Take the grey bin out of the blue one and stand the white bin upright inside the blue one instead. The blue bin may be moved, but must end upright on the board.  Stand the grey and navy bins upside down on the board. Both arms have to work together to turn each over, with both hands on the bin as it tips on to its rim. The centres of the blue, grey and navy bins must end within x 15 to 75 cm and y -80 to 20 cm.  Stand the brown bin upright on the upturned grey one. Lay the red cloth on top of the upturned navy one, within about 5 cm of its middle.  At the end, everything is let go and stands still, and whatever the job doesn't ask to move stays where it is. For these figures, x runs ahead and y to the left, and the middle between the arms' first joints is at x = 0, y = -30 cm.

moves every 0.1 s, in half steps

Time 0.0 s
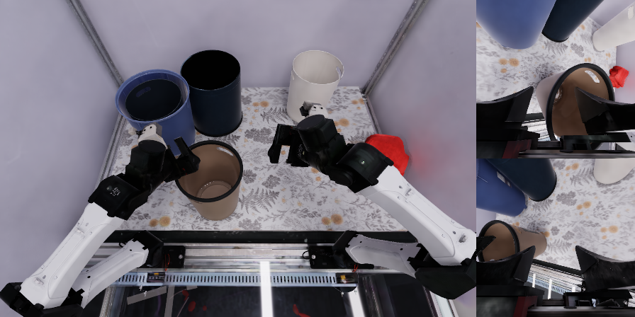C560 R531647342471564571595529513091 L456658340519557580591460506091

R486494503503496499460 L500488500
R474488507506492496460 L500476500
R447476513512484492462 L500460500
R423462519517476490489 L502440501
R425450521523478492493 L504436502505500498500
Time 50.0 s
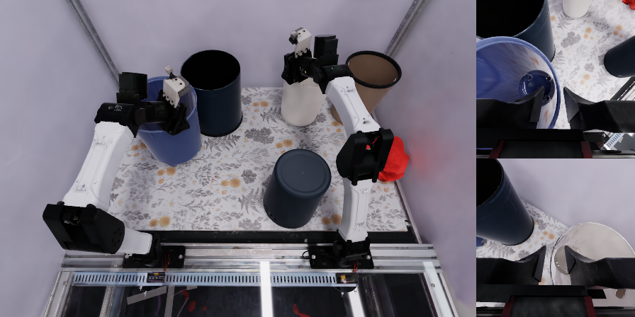C560 R542652431453545576583493556043 L457648372557560556566507425043

R506530490491502496500 L507506499
R505536489491502496500 L508504497
R505536489491502496500 L508504497
R505532489490502498500 L508502497
R503516493 L508502497
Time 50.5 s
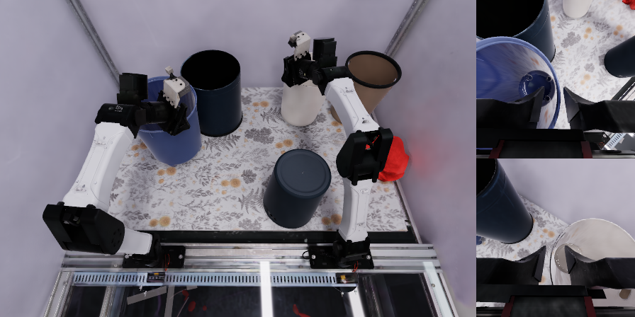C560 R542655431454548575583493555043 L457649372557560556566508425043

R503510493 L508504497
R503510493496500498460 L505504498498502499460
R503510493496500498460 L503502499498500499460
R503510493496500498471 L500500500498500499471
R501512492496500500494 L503502499498502499493
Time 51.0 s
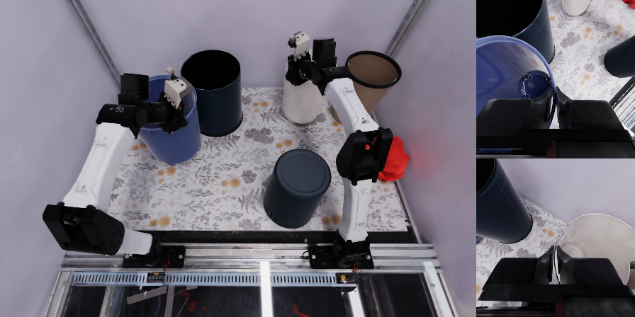C560 R542655431455548575583492555007 L457649372557560556566508425008

R503508493496500500494 L503502499498502499493
R503508493496502500494 L503502499498502499493
R503508493
R503508493
R500508494
R500508494
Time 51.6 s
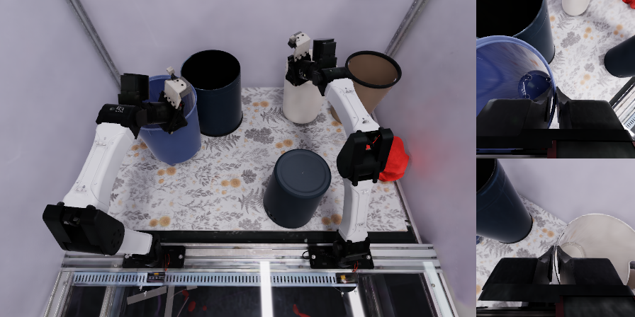C560 R542655431455548575583492555007 L457649372557560556566508425008

R500508494
R500506494
R500508494
R500508494
R500506494
R500506496
R500506496
R500506496
R500506496
R500506496
R500504496
R499504497
R499504497
R499504497
R499504497
R499504497
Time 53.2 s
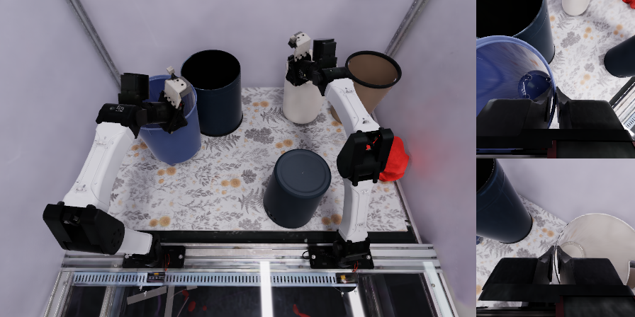C560 R543655430455548576584493554007 L458649372557560556566508425008

hold
hold
hold
hold
R500488500501498503494 L502492501
R501474503505498504494 L504484502
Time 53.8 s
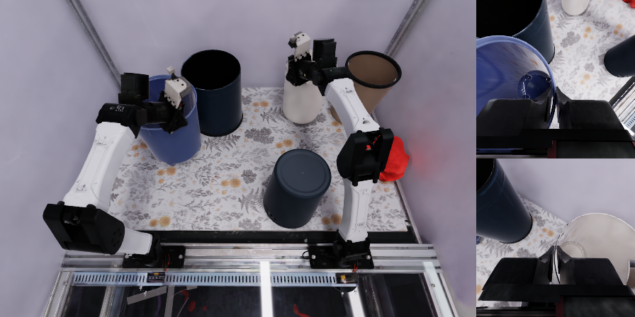C560 R543655430455549575584493554007 L458649372557560556565508425008

R489454489507500505494 L501468498
R476434479509500504494 L494454493501498498493
R455428462509500504494 L478436480504492500493
R436420446512500503494 L463424474509488504493
R420414437514500502494 L450416469513484505494
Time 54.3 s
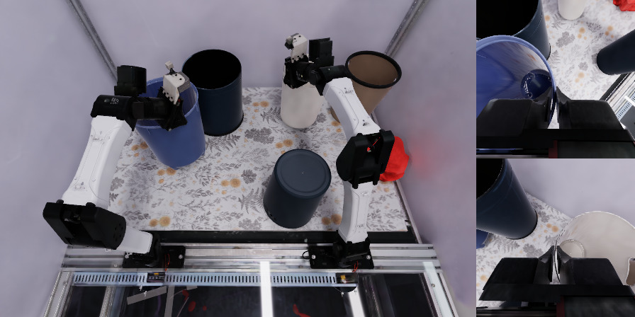C560 R540655425457553573585496553007 L458645370559562551564502423007

R439416458520498504494 L450426480518482509494
R445414465524500505495 L444422499521480511494
R451414472528504505495 L441418513525480512494
R445412465528506505495 L432406529529480514494
R450412475530504506495 L441422534529482514494
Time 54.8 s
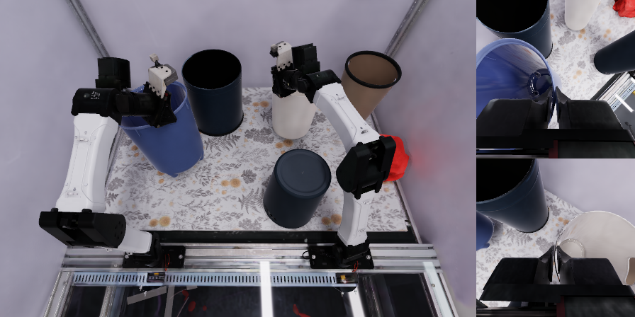C560 R527654411458560569584497554006 L451636367556563554569500428007

R443412475531502508495 L444438548526486515494
R446412474533504509495 L447452556524488516494
R440414467533506509495 L443450565522488515494
R448412479532504511495 L451450558526490517494
R442414479533504514495 L451448556528492516494
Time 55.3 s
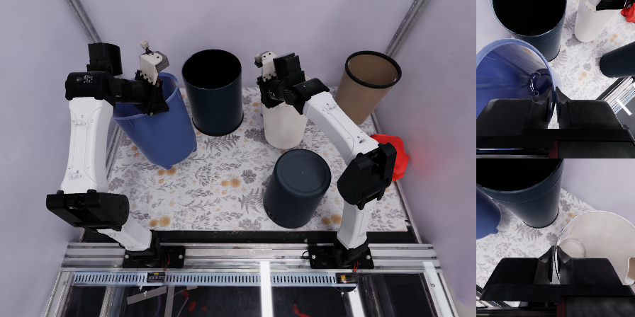C560 R517655399460562567584495554006 L446634374553564555572499431007

R442416479533504514495 L454448555528492516494
R439420469533506514495 L451444562526492515494
R446418480533504515495 L455448557528492516494
R442422479532504517495 L455454557526494515494
R440428478532504517495 L455458553526494517494
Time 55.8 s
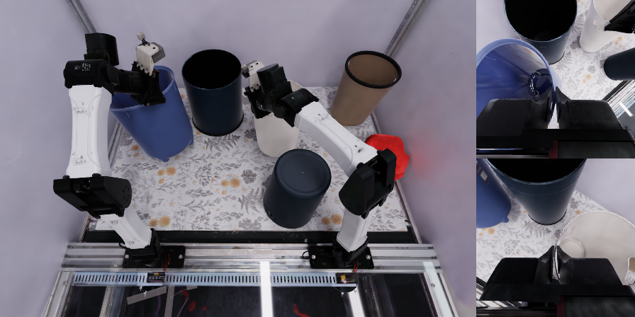C560 R509655390461562568584493554006 L443633381552564556573500432007

R434434471532506517495 L452450560528492516494
R423444460529504518495 L447454573530492516494
R420452459528504520495 L443458576530492516494
R435452478526504521495 L451458562528494516494
R447462492523504522495 L447466567528494516494
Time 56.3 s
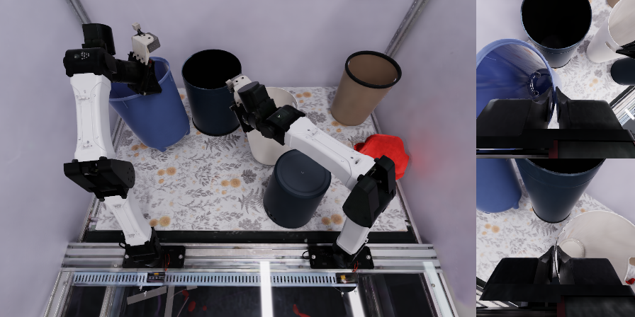C560 R500656379465560572585487551006 L437633393552563558574501433007

R452472500521502524495 L443470572528494516494
R458476507521500524495 L441486575528498516494
R459482511517498522495 L436504578526502517494
R459488516515496521495 L439518570524504516494
R458486518513496520495 L450496555526504517494
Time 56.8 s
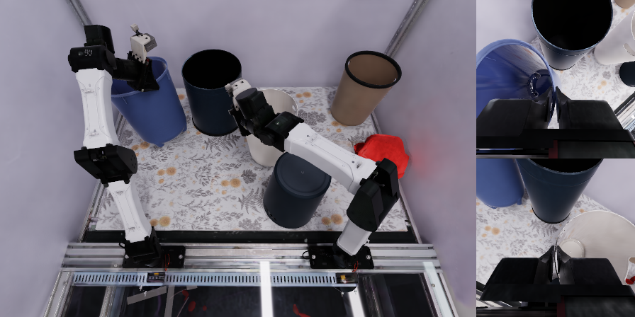C560 R500656377466556575586487548006 L432640403554562557573500431007

R460492518513496520495 L457496543526504517494
R460496518511494520495 L457506537522504515494
R459500520511494520495 L459516533517504516494
R461500521510494517495 L456514529516500515494
R461500521510494517537 L454516522512496518494
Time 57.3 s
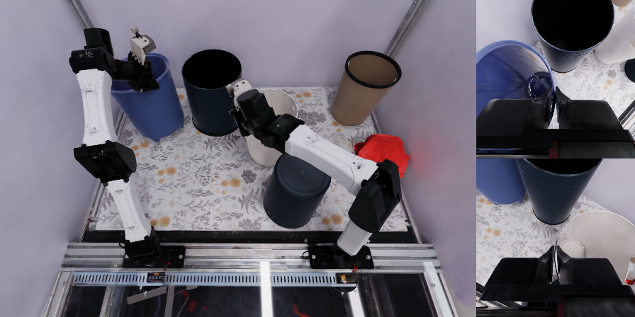C560 R499656377466555576587488548008 L431642407559558556568503426007

R462502519509494515537 L457522521510496517494
R462498519511494515532 L456524517508494516494
R462480525515496517500 L454522512508492518494
R463470526517496518500 L455518505506490517494
R465468527517496516500 L454516503504490517494
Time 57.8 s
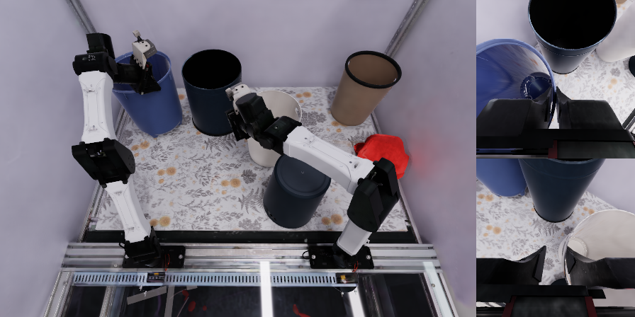C560 R498660376465557574587490549042 L431646408562556555564505423007

R469470524517496516500 L454516503504488517494
R472472521516496513500 L454516501504488517494
R475474518513498512500 L455518499502488516494
R481476516511498509500 L458516498500488515494
R484478513510498508500 L457512500500486515536
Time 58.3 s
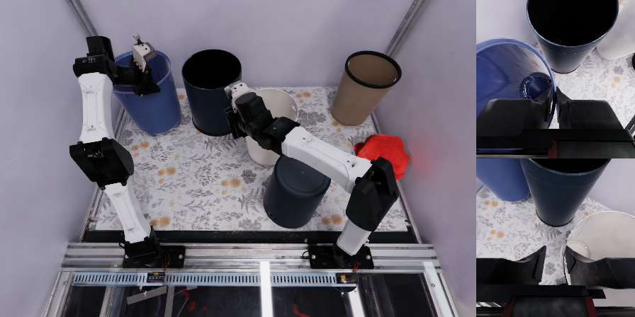C560 R496659378462553576586491549042 L430647408562556555562507422009

R489480511509498506500 L459512501498486514536
R492482510509498506500 L460510499500486515531
R493482508507500505500 L462500502502486516500
R496484505505500504500 L465500501502486516500
R498486504 L467492502505488515500
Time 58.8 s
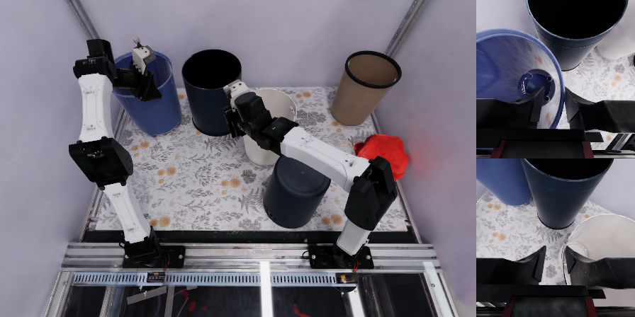C560 R495658379460551577586492550042 L428651408560559554564505423042

R499486502 L473488502506490513500
R502488501 L481482503506494511500
R502488501 L488480504507496509500
R502488501 L492484503507498505500
R502490501 L497484503507500503500
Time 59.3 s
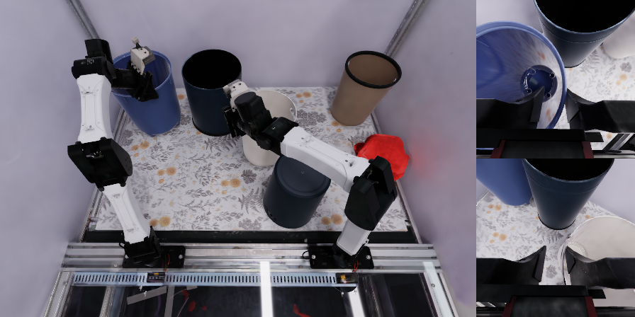C560 R494658379460550577586492550042 L425651407555561557566509426042

R502490501 L498486504506500502500
R502490501 L501490503
R502490501 L503496503
R500490500 L503498503
R502490501 L503498503
